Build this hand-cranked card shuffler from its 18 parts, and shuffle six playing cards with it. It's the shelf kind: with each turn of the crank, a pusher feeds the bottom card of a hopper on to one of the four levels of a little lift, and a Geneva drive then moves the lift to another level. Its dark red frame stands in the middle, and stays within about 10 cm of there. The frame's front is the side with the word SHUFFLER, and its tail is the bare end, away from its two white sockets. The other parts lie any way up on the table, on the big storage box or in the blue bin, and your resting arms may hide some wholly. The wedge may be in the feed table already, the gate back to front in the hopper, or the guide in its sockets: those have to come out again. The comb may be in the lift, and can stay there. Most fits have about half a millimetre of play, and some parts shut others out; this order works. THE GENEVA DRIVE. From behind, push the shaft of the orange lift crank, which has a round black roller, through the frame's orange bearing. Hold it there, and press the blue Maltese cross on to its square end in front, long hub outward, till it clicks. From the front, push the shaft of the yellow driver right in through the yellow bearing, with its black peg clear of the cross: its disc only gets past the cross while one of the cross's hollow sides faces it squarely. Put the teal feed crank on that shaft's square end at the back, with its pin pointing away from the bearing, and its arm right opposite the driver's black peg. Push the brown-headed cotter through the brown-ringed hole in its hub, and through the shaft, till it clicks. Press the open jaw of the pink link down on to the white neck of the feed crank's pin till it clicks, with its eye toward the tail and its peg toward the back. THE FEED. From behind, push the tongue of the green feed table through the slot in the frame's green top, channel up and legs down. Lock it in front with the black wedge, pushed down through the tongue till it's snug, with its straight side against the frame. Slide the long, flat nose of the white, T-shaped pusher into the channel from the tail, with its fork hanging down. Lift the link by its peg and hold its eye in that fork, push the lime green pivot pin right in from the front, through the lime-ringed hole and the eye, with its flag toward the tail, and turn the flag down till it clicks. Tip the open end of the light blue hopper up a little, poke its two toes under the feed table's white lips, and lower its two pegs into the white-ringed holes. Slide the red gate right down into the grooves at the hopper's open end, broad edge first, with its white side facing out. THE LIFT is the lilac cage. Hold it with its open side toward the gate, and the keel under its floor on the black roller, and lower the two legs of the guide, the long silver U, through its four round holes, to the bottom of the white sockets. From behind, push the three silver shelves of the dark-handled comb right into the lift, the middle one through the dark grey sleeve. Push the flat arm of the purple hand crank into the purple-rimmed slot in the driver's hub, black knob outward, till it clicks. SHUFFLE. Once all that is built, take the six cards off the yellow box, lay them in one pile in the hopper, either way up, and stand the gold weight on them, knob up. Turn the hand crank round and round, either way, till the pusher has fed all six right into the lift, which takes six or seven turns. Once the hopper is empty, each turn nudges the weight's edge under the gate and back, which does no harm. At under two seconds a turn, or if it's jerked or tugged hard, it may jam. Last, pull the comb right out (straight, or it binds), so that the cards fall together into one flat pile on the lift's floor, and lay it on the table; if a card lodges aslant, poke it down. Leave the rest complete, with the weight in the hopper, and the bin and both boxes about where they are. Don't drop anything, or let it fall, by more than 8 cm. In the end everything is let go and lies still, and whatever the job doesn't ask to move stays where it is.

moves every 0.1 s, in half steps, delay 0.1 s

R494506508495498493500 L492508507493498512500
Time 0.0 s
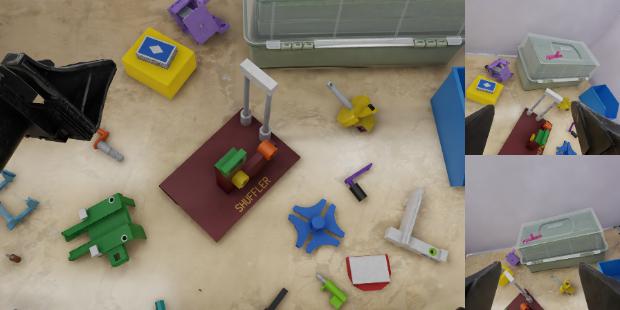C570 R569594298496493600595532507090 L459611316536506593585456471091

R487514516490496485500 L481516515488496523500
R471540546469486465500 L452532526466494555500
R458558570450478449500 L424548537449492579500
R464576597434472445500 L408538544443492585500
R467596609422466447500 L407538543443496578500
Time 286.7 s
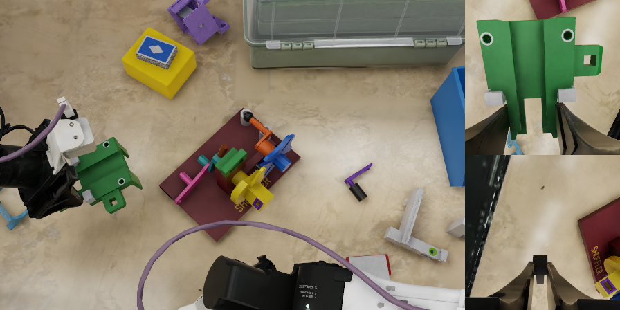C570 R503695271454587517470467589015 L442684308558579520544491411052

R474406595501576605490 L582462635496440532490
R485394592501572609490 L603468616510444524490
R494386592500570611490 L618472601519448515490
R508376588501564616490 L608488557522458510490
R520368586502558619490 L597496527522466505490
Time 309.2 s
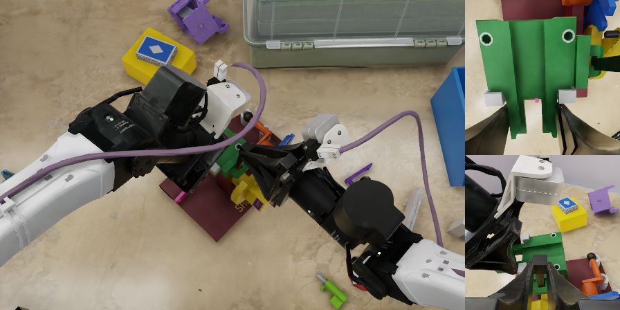C570 R506667314429498570568523570016 L485685315534588534570500429052

R496506500
R496506500
R496506500
R494504499
R494500499
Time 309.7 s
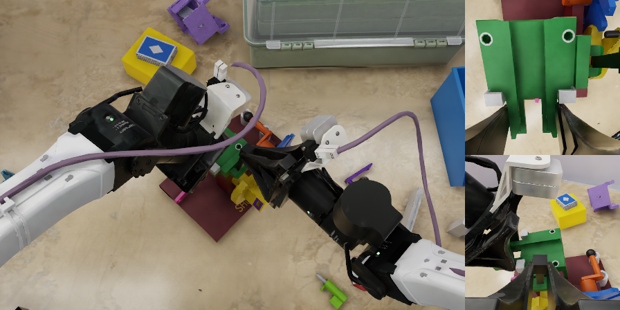C570 R506669314429500570568523569016 L485685315534588534570500429052

R494502499
R494500499
R494500499
R496500500
R496500500
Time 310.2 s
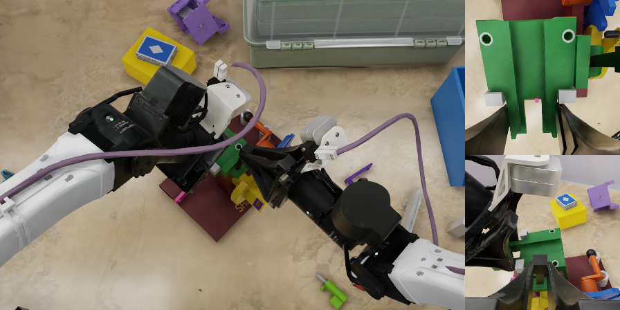C570 R506670314429499570568523569016 L485685315534588534570500429052

R496500500
R495500497
R496500500
R496500500
R496500500
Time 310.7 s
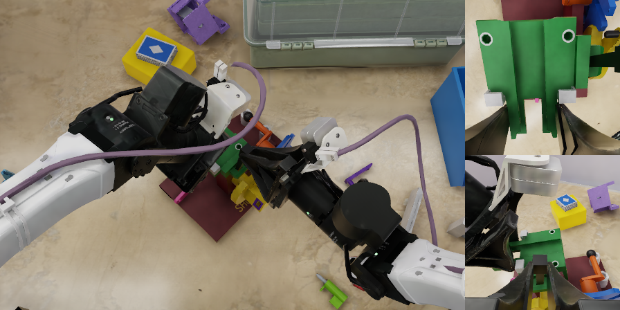C570 R506670314429499570568523569016 L485685315534588534570500429052

R496500498
R496500498
R496500498
R497500496501500498490
R500502496502502496490
R502506492505502491490
R502510488505504487490
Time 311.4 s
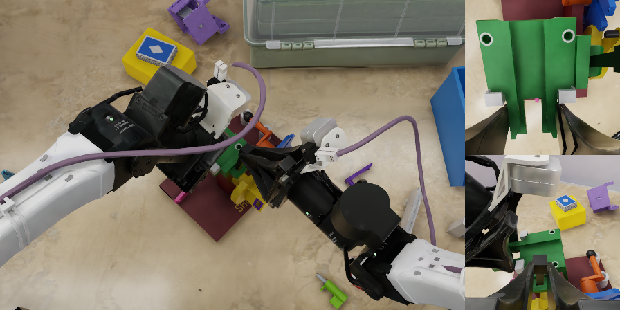C570 R506670314430498571569523569016 L485685315534588534570500429052

R500512487508502484490
R501512485510502481490
R499514486511500479490
R499514486512500477490
R497514485514498478490
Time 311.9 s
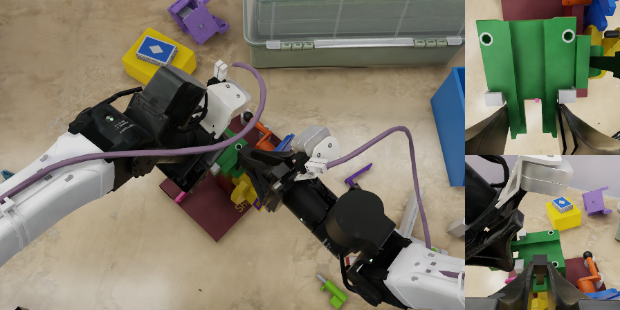C570 R505670313431498573572514568016 L485685315534588534570500429052

R495514484514498478490
R494516486512496482490
R496518486508496484490
R496522486506496489490
R496522486505496491490
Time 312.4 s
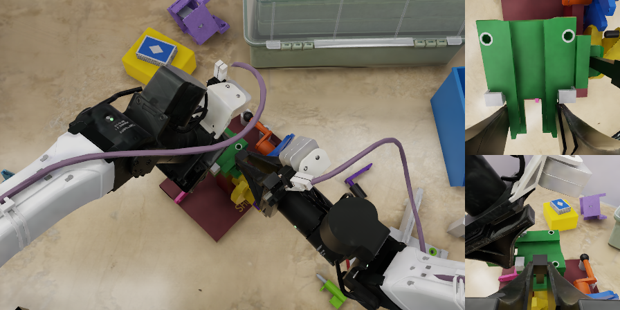C570 R504670312431498572572503569016 L485685315534588534570500429052

R495524488502496492490
R495524488501494494490
R495522488498494495490
R496518486500494496490
R498514487497494496490
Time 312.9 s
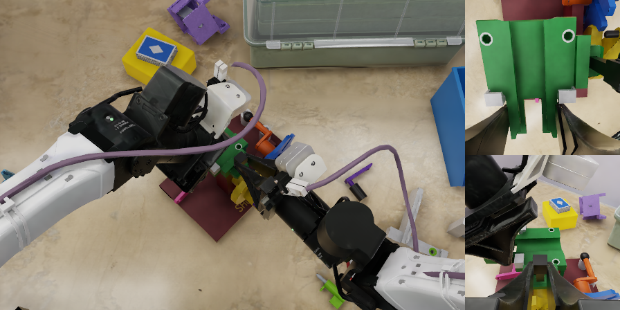C570 R504672312431497573573501569016 L485685315534588534570500429052

R498514487497494496490
R498514487498494495490
R498514487498494495490
R498514487498494495490
R498514487498494495490
R498514487497494496490
R498514487497494496490
R497504494499496497508
R498494499500498500500
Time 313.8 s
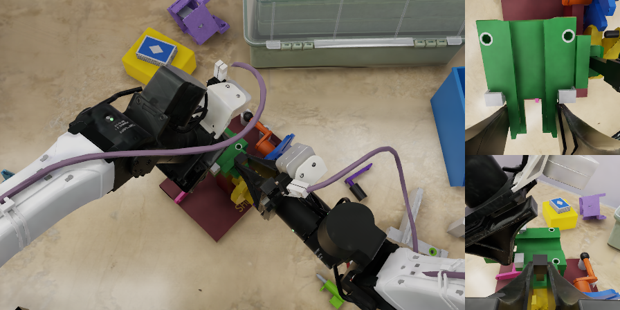C570 R504672311431497573573501569016 L485685315534588534570500429052

R495488497502496501500
R491482495501492503500
R492490494500492500500
R492496494498492499500
R493508492497492496500
R496520491495492493500
R496530491493492492500
R496540491491492491500
R497550489490492488500
R499556488489492487500
R499556488488492489500
